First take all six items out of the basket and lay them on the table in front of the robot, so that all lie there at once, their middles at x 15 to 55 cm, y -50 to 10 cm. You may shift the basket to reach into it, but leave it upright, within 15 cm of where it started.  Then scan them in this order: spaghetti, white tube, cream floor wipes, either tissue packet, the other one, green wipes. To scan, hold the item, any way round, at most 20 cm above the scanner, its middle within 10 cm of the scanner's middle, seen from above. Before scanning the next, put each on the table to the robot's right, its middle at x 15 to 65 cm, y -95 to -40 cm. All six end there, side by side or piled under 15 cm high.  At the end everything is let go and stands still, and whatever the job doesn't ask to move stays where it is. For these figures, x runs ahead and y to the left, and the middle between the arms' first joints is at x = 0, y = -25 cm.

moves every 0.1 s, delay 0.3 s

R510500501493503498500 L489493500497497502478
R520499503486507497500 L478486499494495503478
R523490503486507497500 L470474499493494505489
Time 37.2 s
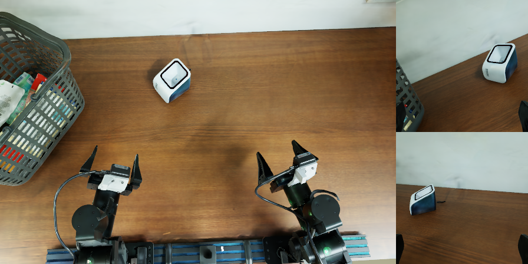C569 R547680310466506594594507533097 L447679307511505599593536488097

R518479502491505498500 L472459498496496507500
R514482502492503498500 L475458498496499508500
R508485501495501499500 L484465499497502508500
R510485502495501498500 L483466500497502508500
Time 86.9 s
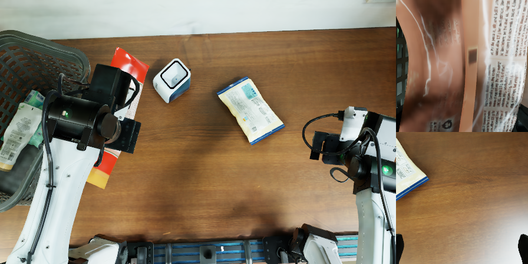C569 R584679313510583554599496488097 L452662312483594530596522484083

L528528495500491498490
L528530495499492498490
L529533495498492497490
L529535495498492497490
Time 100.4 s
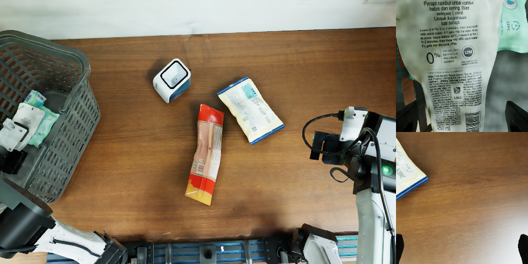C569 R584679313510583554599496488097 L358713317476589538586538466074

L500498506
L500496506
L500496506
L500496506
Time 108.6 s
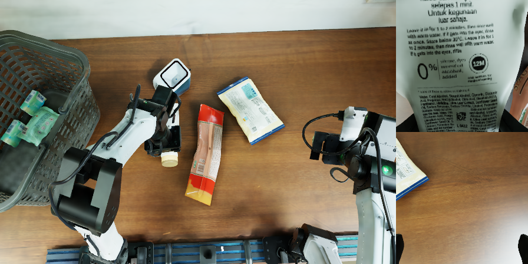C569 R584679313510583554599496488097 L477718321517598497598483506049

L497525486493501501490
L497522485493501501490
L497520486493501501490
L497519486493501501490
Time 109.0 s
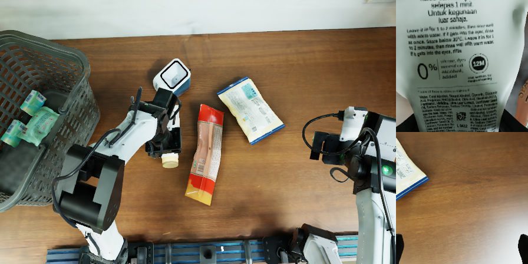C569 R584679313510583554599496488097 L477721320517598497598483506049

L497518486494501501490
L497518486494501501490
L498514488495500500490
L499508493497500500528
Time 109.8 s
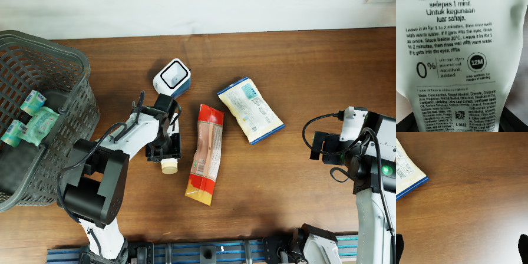C569 R584679313510583554599496488097 L476726317516598491599484507075

hold
L500498501
L500498502
L500498502
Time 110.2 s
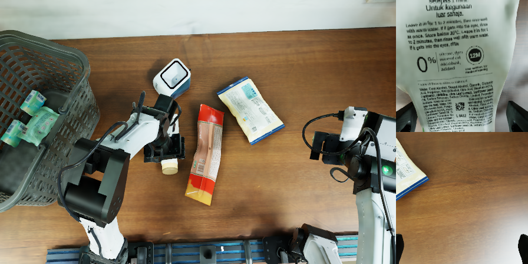C569 R584679313510583554599496488097 L476726317516598490599484507076

L500498502
L500498502
L500498502
L500498502
L500499503
L500499503
L500499502
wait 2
L500487503
L500475505
L499457510
L498443513505501499500
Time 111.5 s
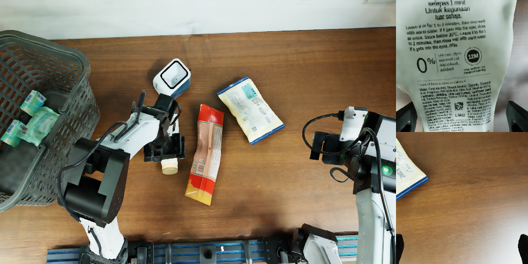C569 R584679313510583554599496488097 L476724316516598489599485507076

L494431516509501500500
L488426517512501501500
L479427515514501504500
L472430513515502506500
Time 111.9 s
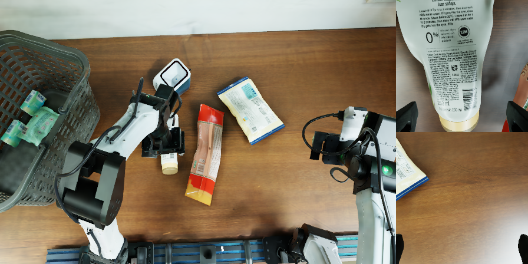C569 R584679313510583554599496488097 L476711318515598486599486506076

L465433511517503509491
L460434510519503510491
L454436507520504512495
L450437505520504513500
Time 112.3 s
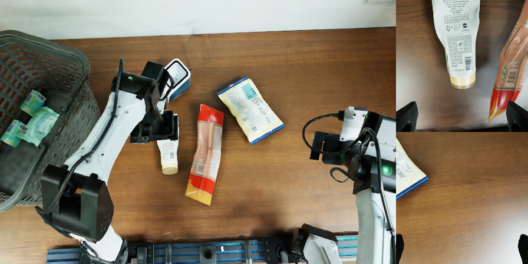C569 R584679313510583554599496488097 L470688321511599496599489503072

L446441504520505515500
L443444503519505515500
L438448502517506516500
L436451501516506516500
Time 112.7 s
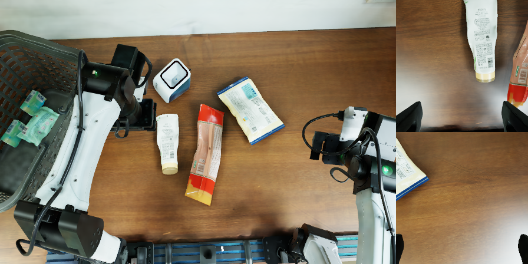C569 R584679313510583554599496488097 L457669323502599515600499499068

L441461500512506515500
L448469498509506513500
L455475497506506511500
L456478498505506510500
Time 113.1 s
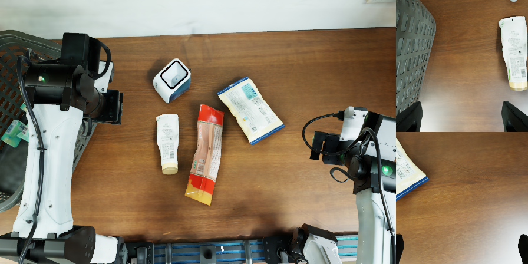C569 R584679313510583554599496488097 L436654325489594531599513496068

L456480499504506510500
L457485499502505509500
L458491501500505508500
L457497503498505508500
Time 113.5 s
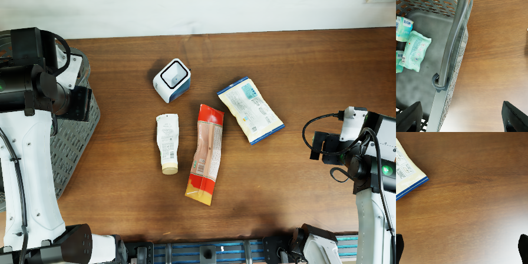C569 R584679313510583554599496488097 L421647324481591537597522494068

L457500503498505507500
L459505503498506507500
L459510503498506507500
L462514502497506507500
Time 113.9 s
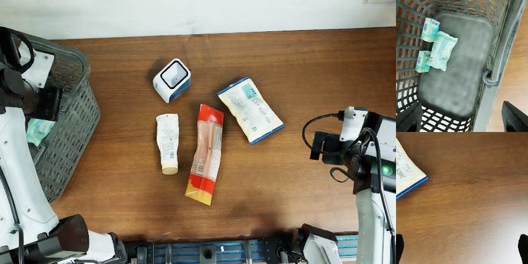C569 R584679313510583554599496488097 L408646324476591535596528492068

L466526499495505506500
L468536498493505505500
L471539495492504505500
L473539493492504506500
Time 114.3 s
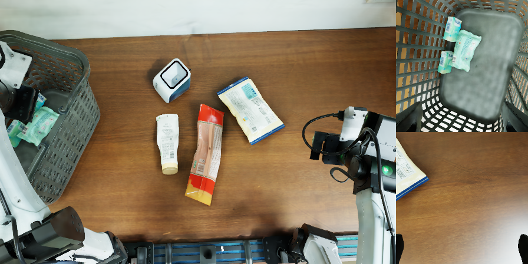C569 R584679313510583554599496488097 L395648325469588537592537489068

L474541492492503506500
L475540490493502506500
L476539489493501507500
L477539489493501507500
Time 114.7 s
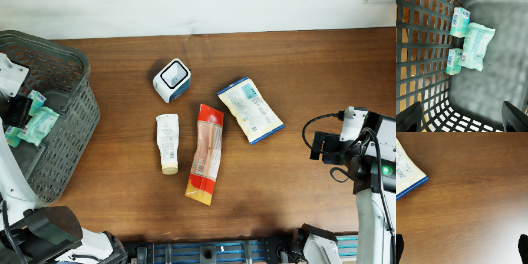C569 R584679313510583554599496488097 L386660326467588533590540483068

L479538488493501506500
L479540488493501506500
L479543489493501505500
L480545489493501504500
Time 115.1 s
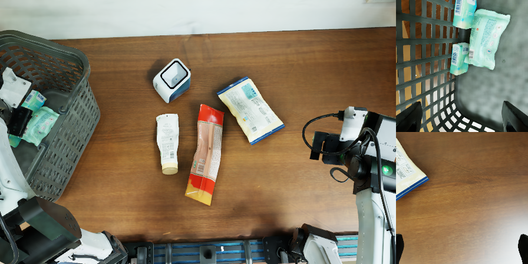C569 R584679313510583554599496488097 L377673325461587530586546479068

L480548490492500503500
L481548491492500503500
L484545491493500503500
L488536490494499502500
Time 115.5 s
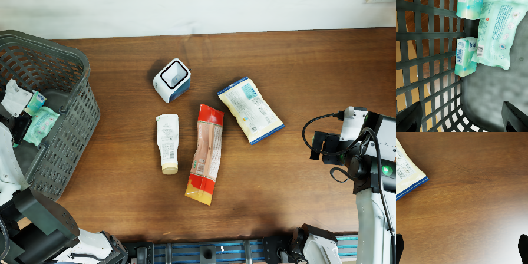C569 R584679313510583554599496488097 L371683325457586529583550476068

L490531491495499500500
L491527493496499500500
L492526494497499500500
L494525493496499499500
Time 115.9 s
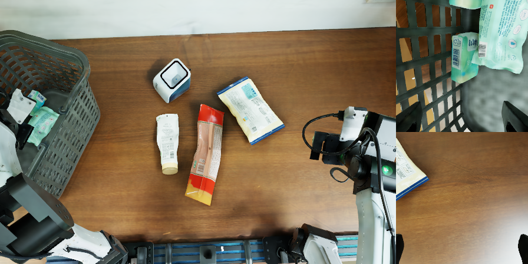C569 R584679313510583554599496488097 L367693326455585526582551474068

L495522493497498499500
L495520493497498499500
L496518493498498499500
L496519493498498499500
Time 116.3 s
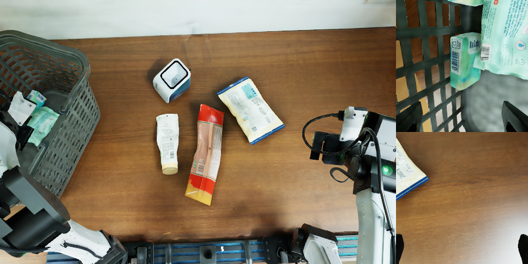C569 R584679313510583554599496488097 L364698326455585526581551473068

L496519493
L498518492497498499500
L500516491497498499500
L501513491498498499500
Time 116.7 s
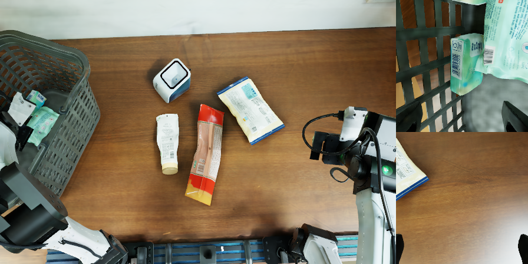C569 R584679313510583554599496488097 L362700327454585526581552473068

L500512491
L500511491
L500511492
L500509493
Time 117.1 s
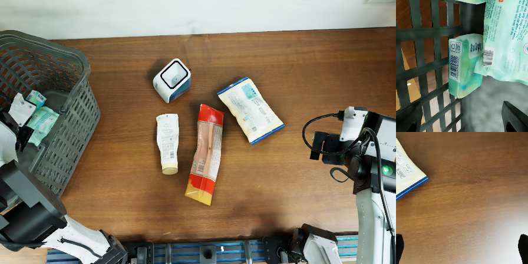C569 R584679313510583554599496488097 L362701327454585525581551473068

L500505496
L500503497
L500502499
L500501499
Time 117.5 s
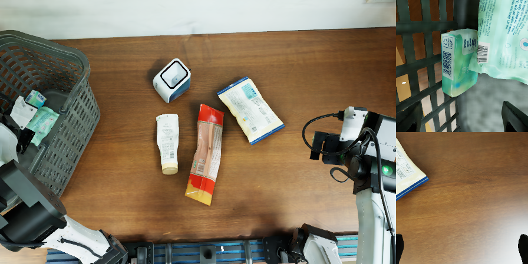C569 R584679313510583554599496488097 L363703325455586524582551473068

hold
hold
L493505502500499500481
L485510503500497500481
L483511503500497500491
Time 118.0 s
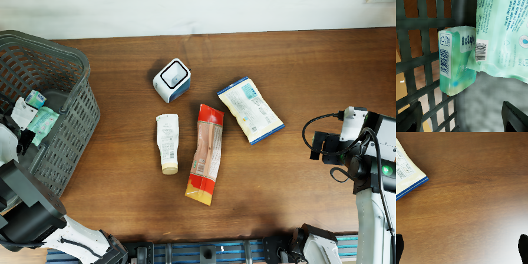C569 R584679313510583554599496488097 L363704325455586523582551473068

L483504506501497501500
L481496510503497502500
L479494513504497503500
L482493511504497503500
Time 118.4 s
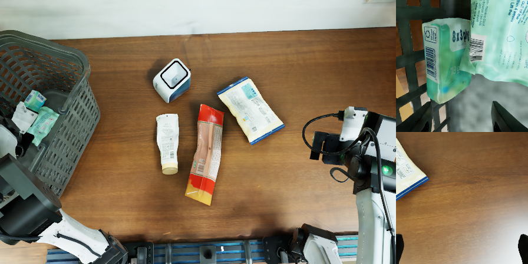C569 R584679313510583554599496488097 L360711323457588519584547474050

L488495509503498503500
L491496509503499503500
L493498508503499502500
L495498506
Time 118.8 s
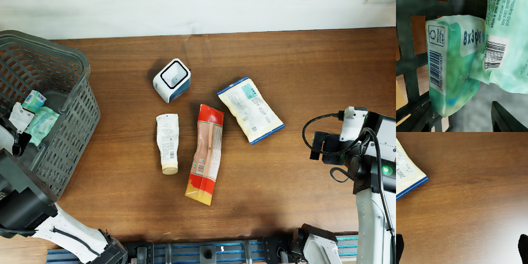C569 R584679313510583554599496488097 L356713324455588518584548476050

L496500506
L496503506
L497505505
L498508503
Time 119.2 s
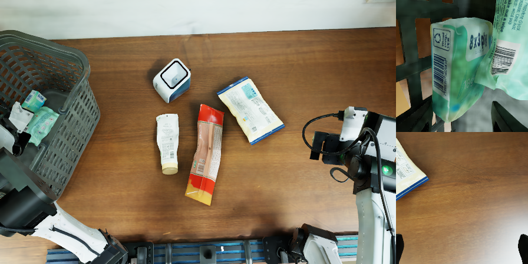C569 R584679313510583554599496488097 L355713325454587519584549477050

L500507502
L500505501
L500502501
hold
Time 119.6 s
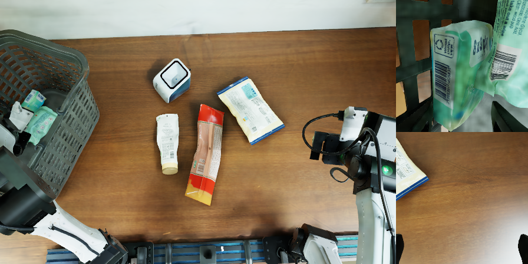C569 R584679313510583554599496488097 L354715326453586520583550478049

hold
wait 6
L500500501500501500460
L500499501500501500460
L501500500500500500472
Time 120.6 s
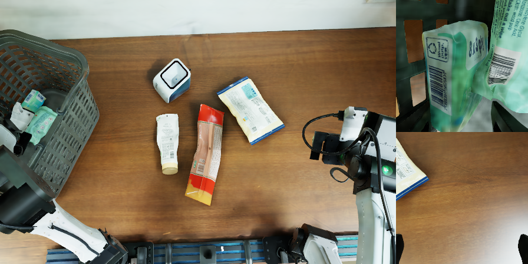C569 R584679313510583554599496488097 L354716326453586520584550478049

L500500500500500500482
L500500500500500500484
L501500500500500500485
L500500500500500500485
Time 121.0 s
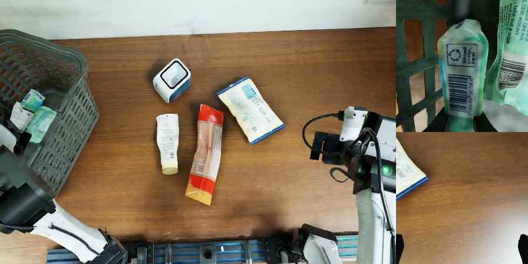C569 R584679313510583554599496488097 L354715326453586520583551478016

L502491499
L504483499
L510470498
L516457498502501500490
L523438501506501500490
L527421506510501501490
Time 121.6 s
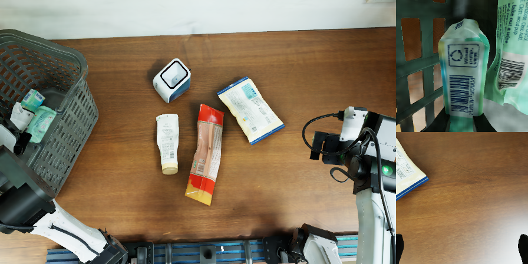C569 R584679313510583554599496488097 L356715325455588518585548477016

L519432512511501503490
L514441517511501504490
L514453512507501503490
L513463510506501502490
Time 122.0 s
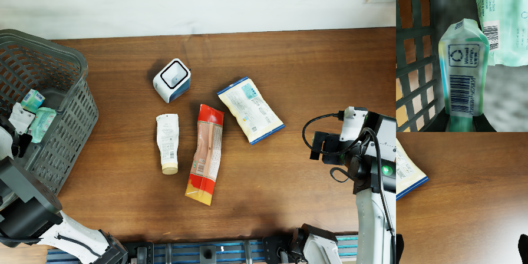C569 R584679313510583554599496488097 L364701321458589518587545478015

L506465512507501504490
L502469510507501505490
L502472509506501504490
L502473509506501504490
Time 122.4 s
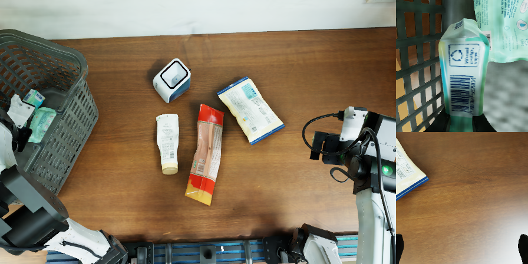C569 R584679313510583554599496488097 L366697322459590518587544479015

L502473509506502504490
L501476508505501504490
L501485505503501502490
L501496502
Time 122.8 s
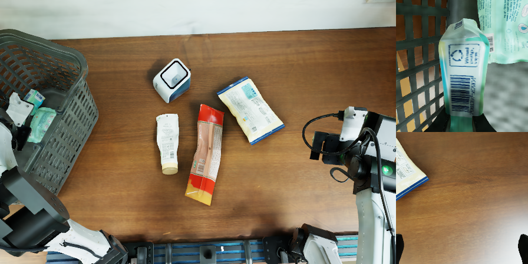C569 R584679313510583554599496488097 L367693323457588521586547480015

L500502500
L500502500
L500502500
hold
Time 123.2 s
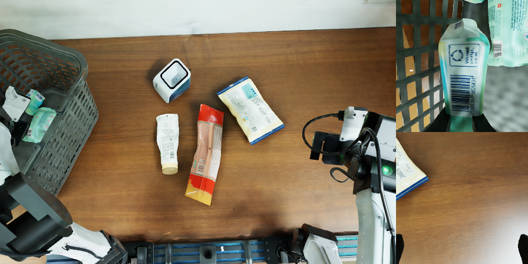C569 R584679313510583554599496488097 L367690324457587523585548480015

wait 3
L500502500
L500502499
L500502499
L506491500501500499490
L513480501502499497490
L522460505506499496490
L529443509510498496490
L535431509513497497490
L538428509514496496490
L543433507514495495490
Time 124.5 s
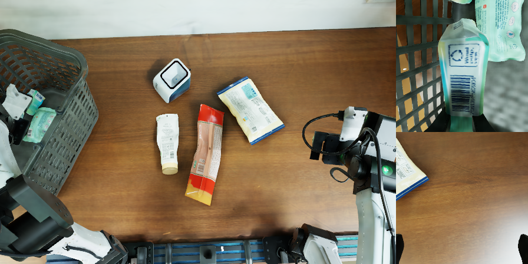C569 R584679313510583554599496488097 L373683324462590522588542479015

L545439506513495495490
L550445504513494494490
L552447503513493494490
L548457501511492494490
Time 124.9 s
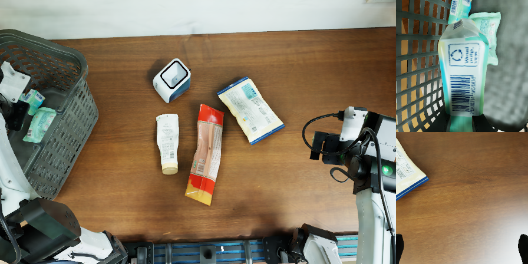C569 R584679313510583554599496488097 L387661326466589531590540485015

L542467500510492494490
L537475498508492495490
L538484497506492495490
L539489496506491495490
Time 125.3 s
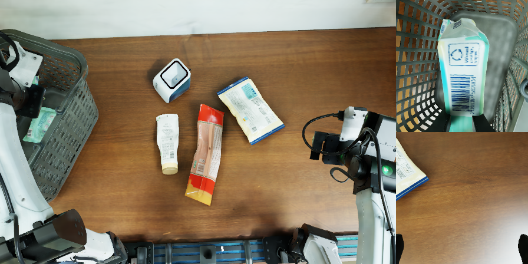C569 R584679313510583554599496488097 L406645328472588539594534491015

L538492495505491496490
L536500494503489496490
L535508494501489495490
L533516494499488495490
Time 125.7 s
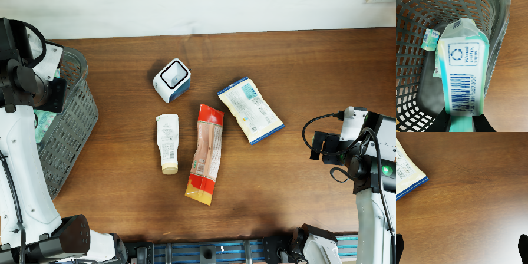C569 R584679313510583554599496488097 L421643328477588542596528495015

L529527494496488495490
L526533495495488495490
L524535496495488495490
L520537499496488495490
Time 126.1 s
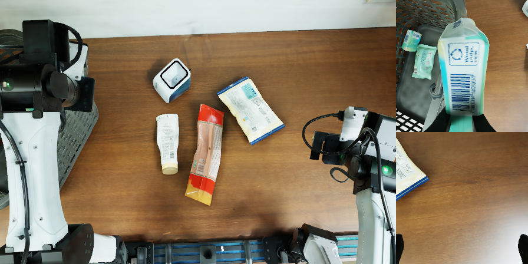C569 R584679313510583554599496488097 L433645328480589541598522500015

L517539500495488496490
L515541501494488496490
L513544502494489495490
L512549504492489495490
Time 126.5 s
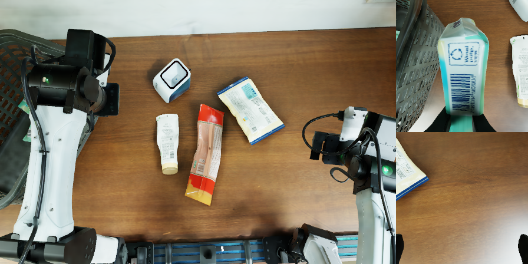C569 R584679313510583554599496488097 L442657328483593534599515507015

L512554503490490495490
L512556503490491495490
L511556502490492495490
L510555501490492495490
